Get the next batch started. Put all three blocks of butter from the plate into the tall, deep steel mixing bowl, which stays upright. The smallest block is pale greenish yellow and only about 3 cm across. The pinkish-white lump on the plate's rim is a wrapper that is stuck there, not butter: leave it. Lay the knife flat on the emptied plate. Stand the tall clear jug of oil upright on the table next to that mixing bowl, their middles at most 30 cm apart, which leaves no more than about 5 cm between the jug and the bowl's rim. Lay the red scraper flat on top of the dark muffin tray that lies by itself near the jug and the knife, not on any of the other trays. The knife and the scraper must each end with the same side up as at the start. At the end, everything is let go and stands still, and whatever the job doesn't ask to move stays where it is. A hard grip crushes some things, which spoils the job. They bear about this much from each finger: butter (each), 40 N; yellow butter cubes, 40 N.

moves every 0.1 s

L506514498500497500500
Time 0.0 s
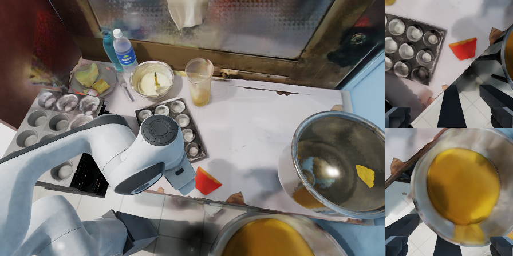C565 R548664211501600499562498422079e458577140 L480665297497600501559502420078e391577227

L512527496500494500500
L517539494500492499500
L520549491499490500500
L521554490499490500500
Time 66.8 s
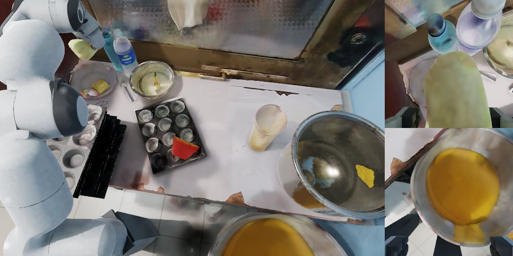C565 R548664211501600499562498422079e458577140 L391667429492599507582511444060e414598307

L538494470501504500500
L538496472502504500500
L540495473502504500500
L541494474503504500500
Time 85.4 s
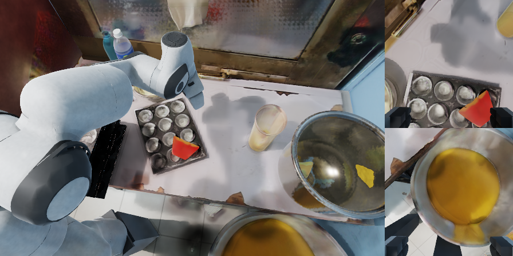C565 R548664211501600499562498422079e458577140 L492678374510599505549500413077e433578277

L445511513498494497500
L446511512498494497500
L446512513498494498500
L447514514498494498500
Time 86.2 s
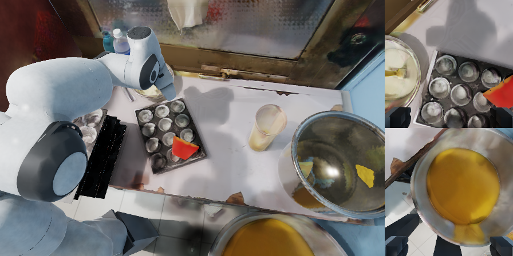C565 R548664211501600499562498422079e458577140 L465684384509600502556497417077e428580282

L450512518497494498500
L450512519497494498500
L451512519497494498500
L451512519497494498500
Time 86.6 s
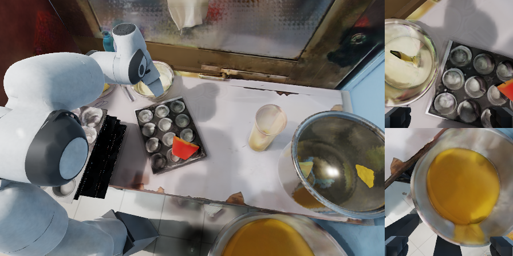C565 R548664211501600499562498422079e458577140 L452687390509600501560496420077e426581286

L450512519497494498500
L451512519497494498500
L451512519497494498500
L451512520497494498500
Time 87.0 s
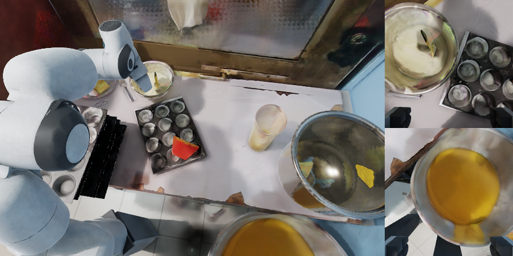C565 R548664211501600499562498422079e458577140 L440690396508600499563494423077e424584291

L452511520497494498500
L451511520497494498500
L450512520497494498500
L451512520497494498500
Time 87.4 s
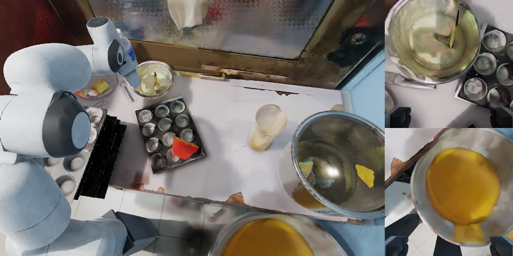C565 R548664211501600499562498422079e458577140 L427693402508600497566492425077e422588297

L451512520498494498500
L450512521498494498500
L451511520498494498500
L451513520498494498500
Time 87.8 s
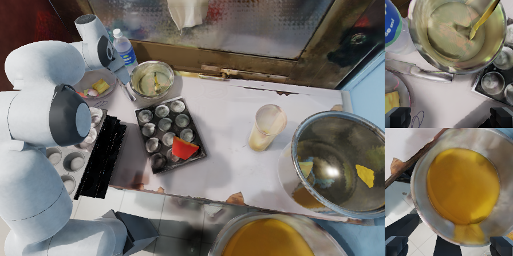C565 R548664211501600499562498422079e458577140 L416696407508600495569491428077e419593302

L451515521498494498500
L453516520498494499500
L453519520498495499500
L454522520498495498500
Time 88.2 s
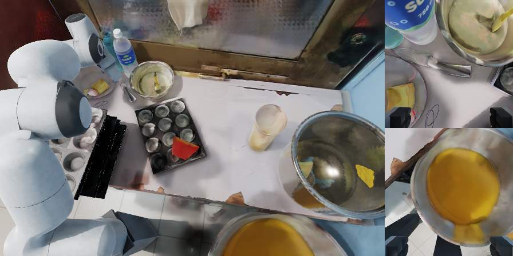C565 R548664211501600499562498422079e458577140 L404701413507600493572490431077e415599309

L455523520499496498500
L456527520499496498500
L457529519499497498500
L460529518500497498500
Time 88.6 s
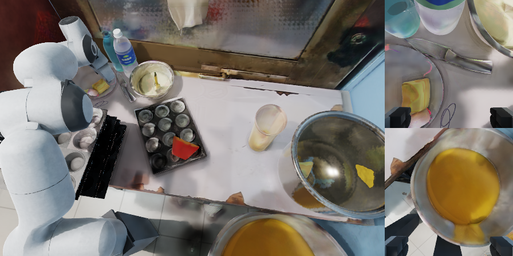C565 R548664211501600499562498422079e458577140 L392709419508599491574489434077e411609316

L469521514
L474519512
L479515509
L480513508
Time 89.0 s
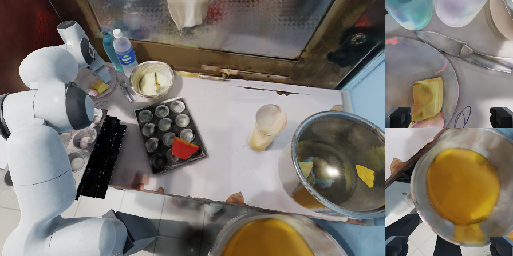C565 R548664211501600499562498422079e458577140 L386716422508599491574488434077e408616320

L481512506
L482510505
L484508504
L485506503
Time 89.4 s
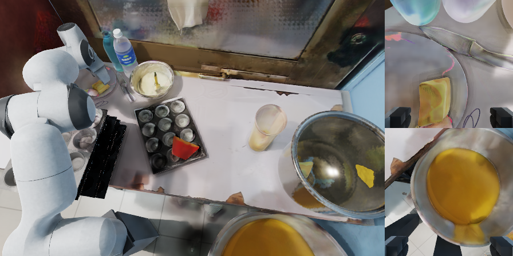C565 R548664211501600499562498422079e458577140 L383720424508599491574489434077e406620321

L486505503
L486505503
L486505502
L487503501
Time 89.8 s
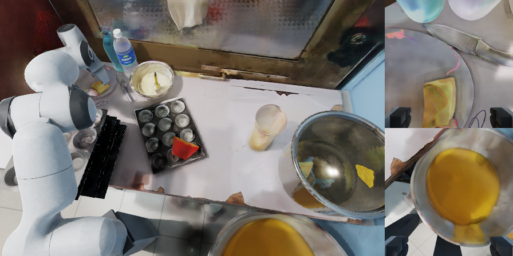C565 R548664211501600499562498422079e458577140 L382722425507599491574489434077e406623322

L489501500
L491499500
L492497499
L492497499
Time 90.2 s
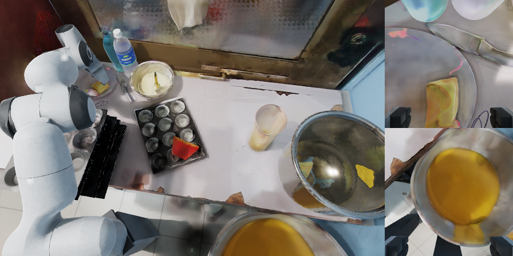C565 R548664211501600499562498422079e458577140 L380722425509599492575488435077e405624323

L494498498
L497499498
hold
hold
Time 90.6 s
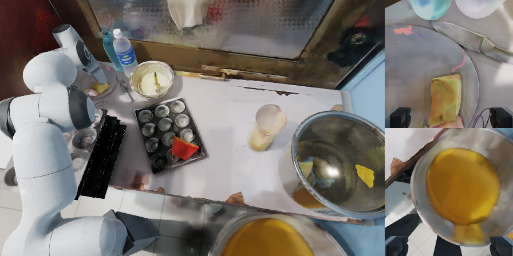C565 R548664211501600499562498422079e458577140 L379722425510599492575488435077e404624322

hold
hold
hold
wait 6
L501508497499505501500
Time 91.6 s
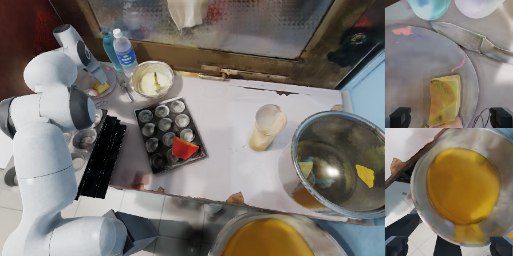C565 R548664211501600499562498422079e458577140 L379722425509599492575488435077e405624323

L502516496499510501500
L502524497499509501500
L500527499500506501500
L498527501501504502500
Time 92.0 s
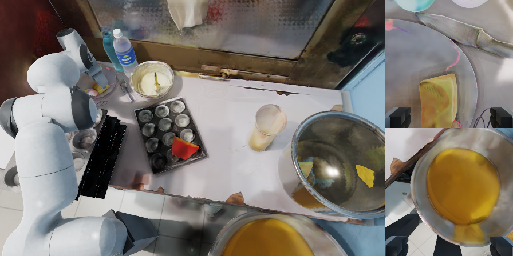C565 R548664211501600499562498422079e458577140 L380727423510599489570486430077e405625323

L497523504502503502500
L498519505502502502500
L498515506
L498513507
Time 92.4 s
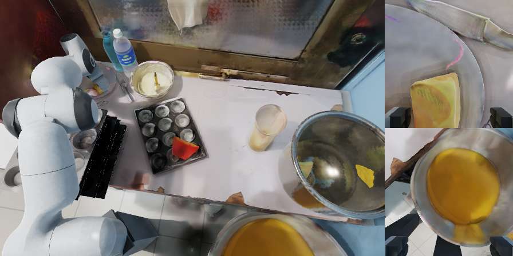C565 R548664211501600499562498422079e458577140 L380732422509599489570486430077e405628324

L498512508
L498513508
L499513509
L499510509
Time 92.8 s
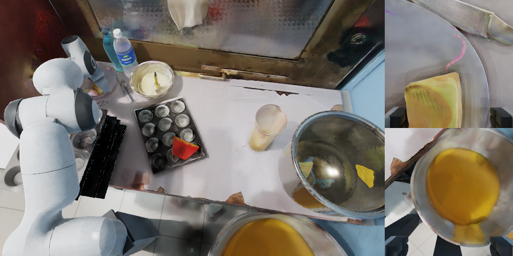C565 R548664211501600499562498422079e458577140 L380734421509599489570486430077e405629324

L499508510503502501500
L499505510503502501500
L499504510
L499503510
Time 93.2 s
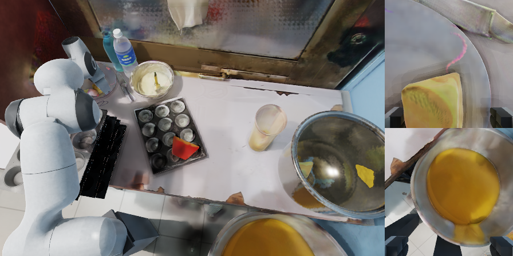C565 R548664211501600499562498422079e458577140 L380735421508599489570486430077e405630325

L499503510
L499503509
L498503506
L497503503
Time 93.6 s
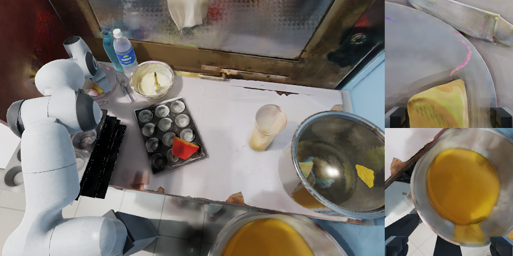C565 R548664211501600499562498422079e458577140 L380736423507599491569488428077e405631325

L497501501
hold
hold
L501499500
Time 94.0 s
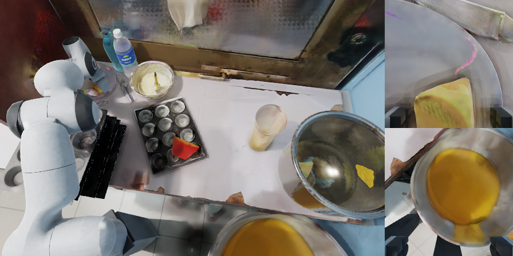C565 R548664211501600499562498422079e458577140 L379737424508599491569489428077e404632325

L502499499
L502499499
hold
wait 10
L499499498499499500495
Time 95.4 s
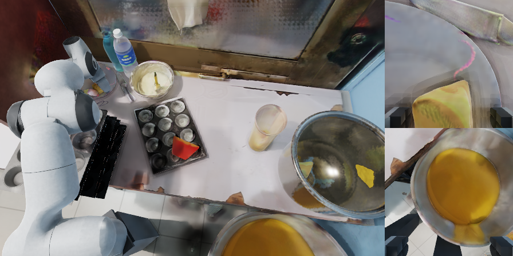C565 R548664211501600499562498422079e458577140 L380736424508599491569488428076e404632325

L499499498499499500495
L499499498499499500495
L499499499499499500495
L499499499500499500495
